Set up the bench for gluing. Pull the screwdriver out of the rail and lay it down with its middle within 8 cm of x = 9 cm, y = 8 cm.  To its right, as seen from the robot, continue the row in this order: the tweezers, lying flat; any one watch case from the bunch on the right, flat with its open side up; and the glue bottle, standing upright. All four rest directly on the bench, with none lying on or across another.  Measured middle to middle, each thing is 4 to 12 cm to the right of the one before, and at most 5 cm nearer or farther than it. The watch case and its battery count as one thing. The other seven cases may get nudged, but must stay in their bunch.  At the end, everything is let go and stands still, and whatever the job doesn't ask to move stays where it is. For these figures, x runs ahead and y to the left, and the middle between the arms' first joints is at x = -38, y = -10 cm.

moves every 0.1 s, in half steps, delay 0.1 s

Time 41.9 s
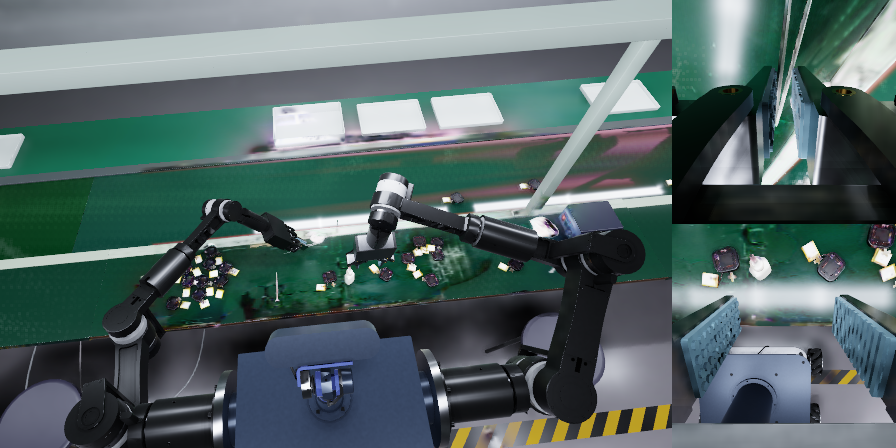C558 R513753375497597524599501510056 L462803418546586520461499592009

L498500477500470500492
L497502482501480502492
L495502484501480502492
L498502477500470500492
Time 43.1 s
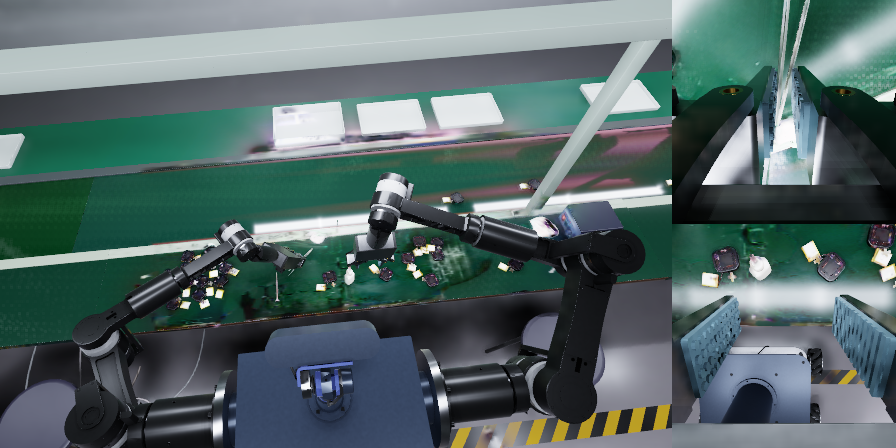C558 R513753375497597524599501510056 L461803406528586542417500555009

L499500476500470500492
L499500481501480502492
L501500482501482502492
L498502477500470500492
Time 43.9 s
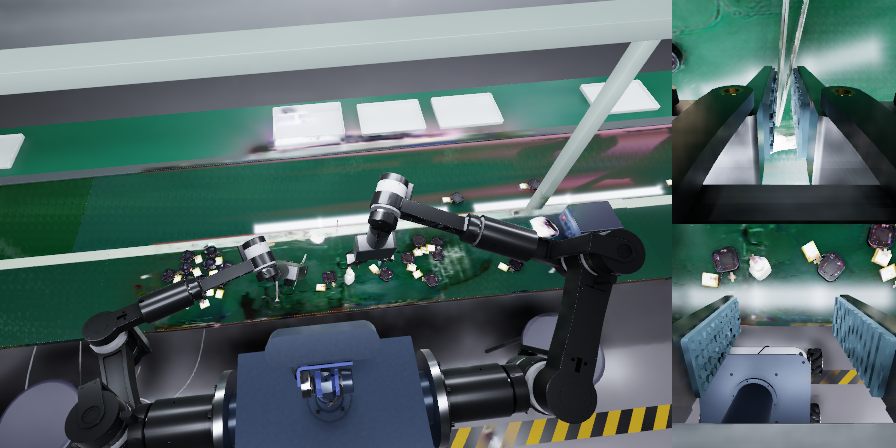C558 R513753375497597524599501510056 L459804397509586550402501517009

L503500480501480502492
L499502476500472500492
L501502482500482500492
L501506484500484503492
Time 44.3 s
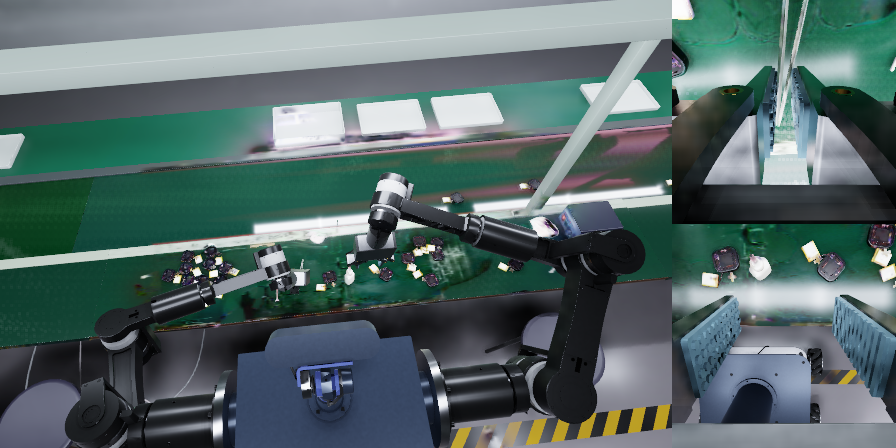C558 R513753375497597524599501510056 L459804393502586551400501502009

L500510483500480500492
L503508488500488500492
L501510494
L502514496
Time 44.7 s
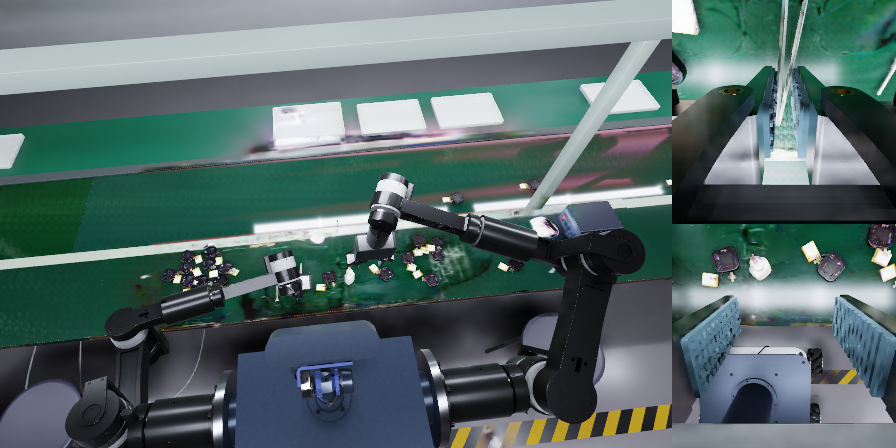C558 R513753375497597524599501510056 L459806390496586550400500492009

L500516497500498500492
L500514497
L502508499
L500504500
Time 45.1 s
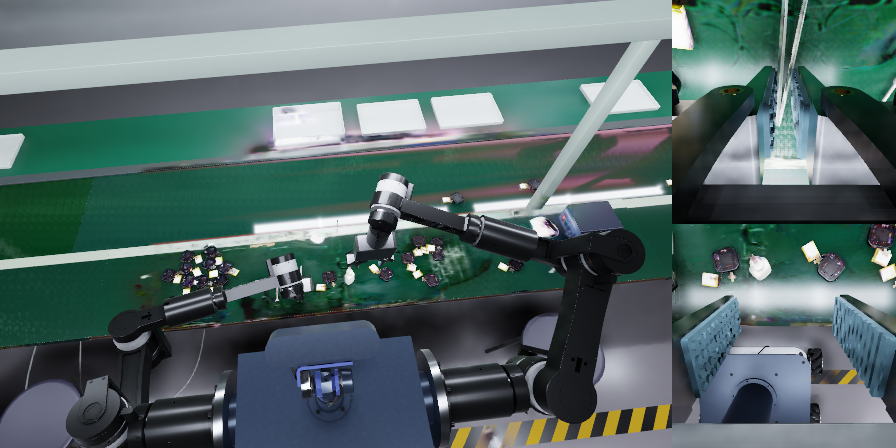C558 R513753375497597524599501510056 L459809390495586550400500491009

L500502500500498500518
L500500500500498500518
L500500500500500500516
hold
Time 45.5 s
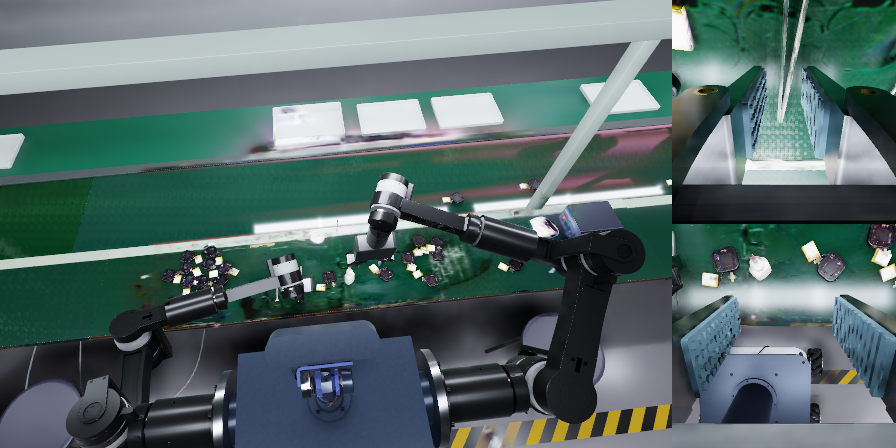C558 R513753375497597524599501510056 L459809390495586550400500490025

hold
hold
hold
L500488500500500500513
L500476500500500500513
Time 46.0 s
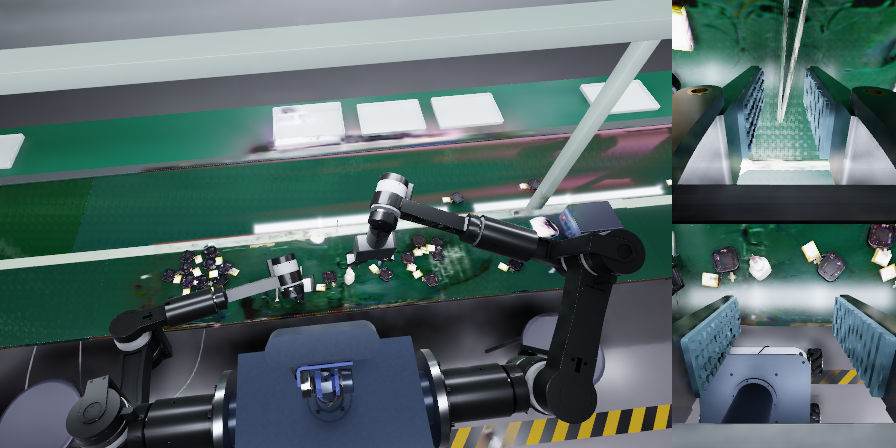C558 R513753375497597524599501510056 L459809389495587550400500490029

L500472500500500500521
L500472500500500500515
L500484503500500500510
hold
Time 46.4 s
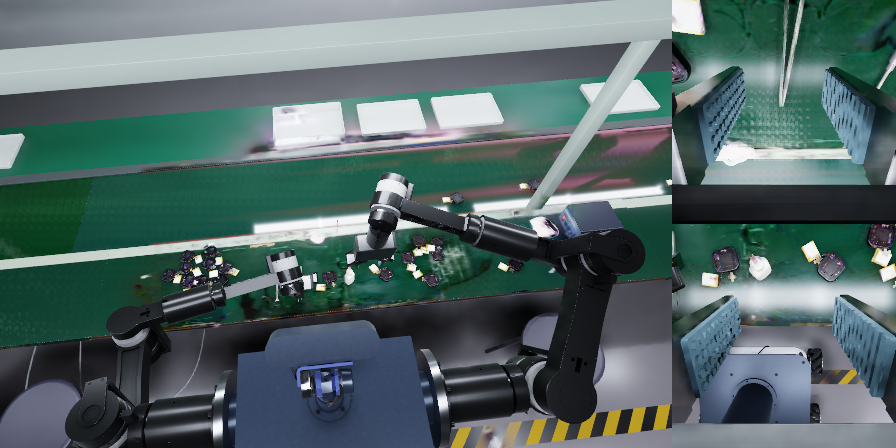C558 R513753375497597524599501510056 L460804390495586550400500491049

hold
hold
L492498499
L474490499495502504500
L452478498489504508500
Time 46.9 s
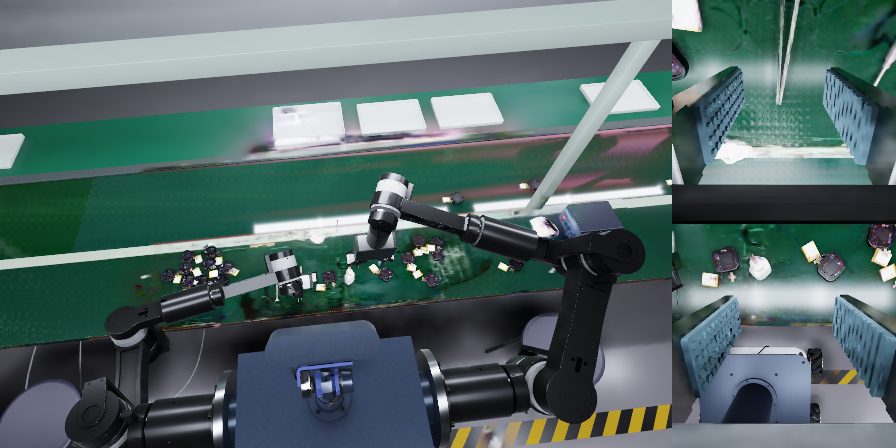C558 R513753375497597524599501510056 L457803389495587549400499491049

L435466496484504509500
L426452490480506507500
L425440483479508505500
L432430476477510502500
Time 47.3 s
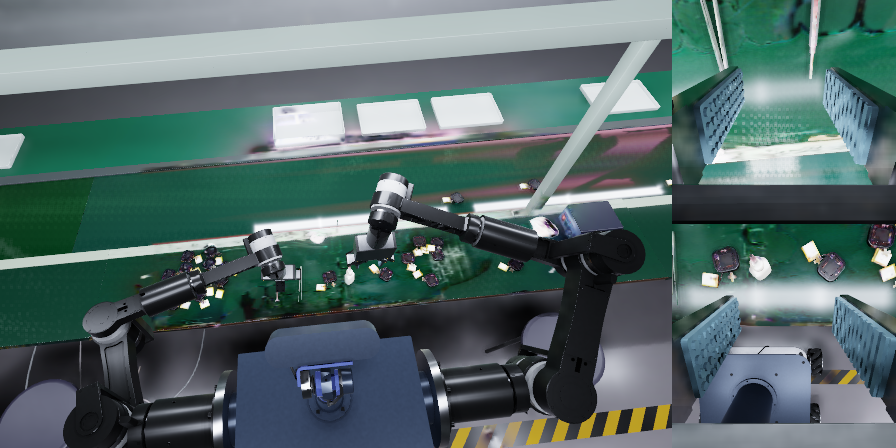C558 R513753375497597524599501510056 L442793387492593536400492498049

L445422469479512498500
L458418466481512494500
L469420465484514492500
L481428467487514490500
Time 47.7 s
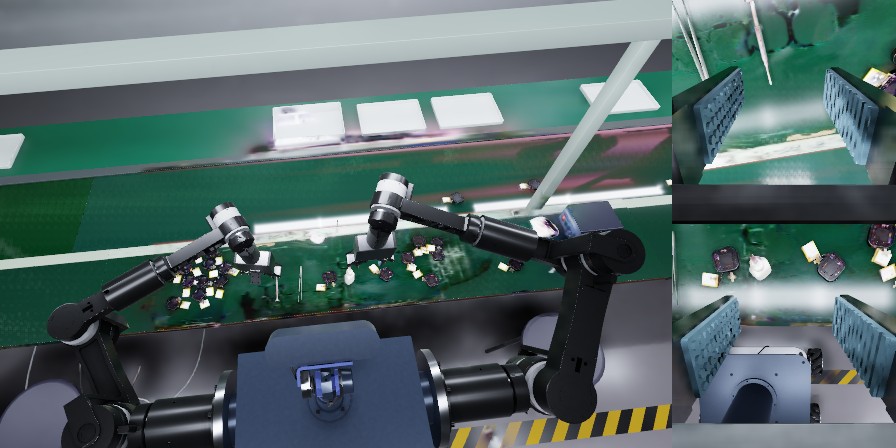C558 R513753375497597524599501510056 L433776379498598522401495511049

L490444473491510492500
L495466486496506495500
L498488494
hold
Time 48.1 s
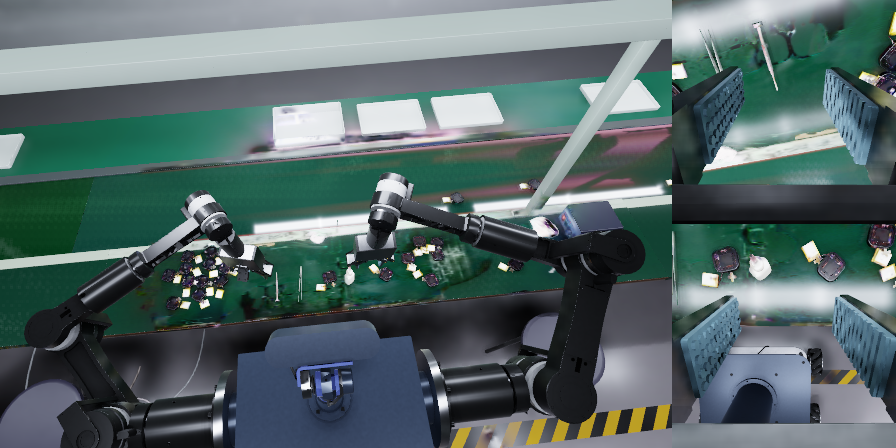C558 R513753375497597524599501510056 L432769375503598518401500516049

hold
hold
hold
hold
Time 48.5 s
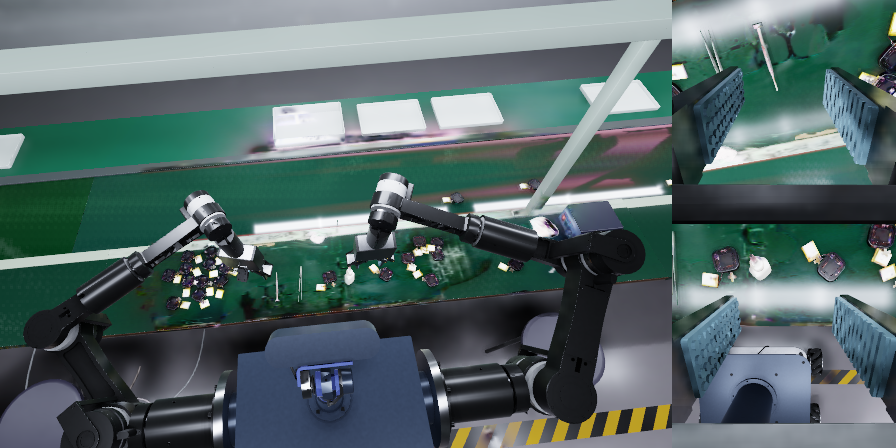C558 R513753375497597524599501510056 L432769375503598518401500516049

hold
hold
hold
hold
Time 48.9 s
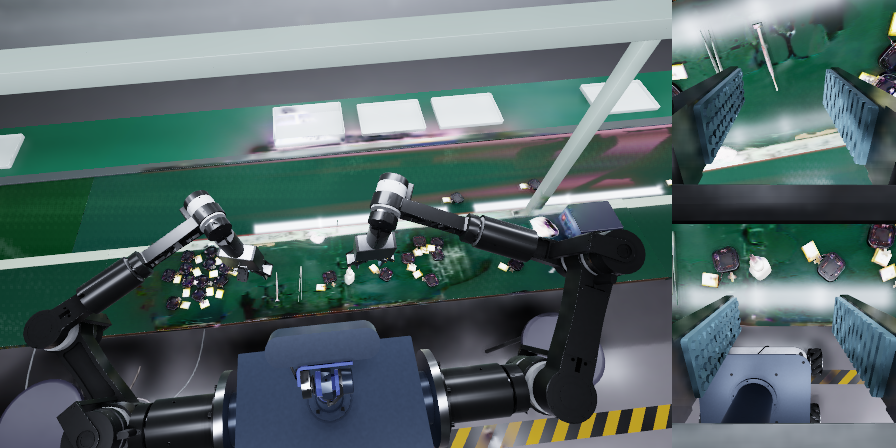C558 R513753375497597524599501510056 L432769375503598518401500516049

hold
hold
hold
hold
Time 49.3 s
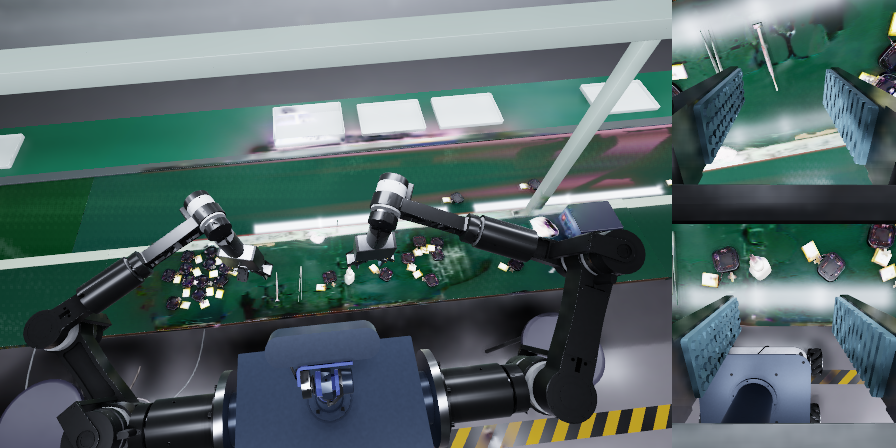C558 R513753375497597524599501510056 L432769375503598518401500516049

done
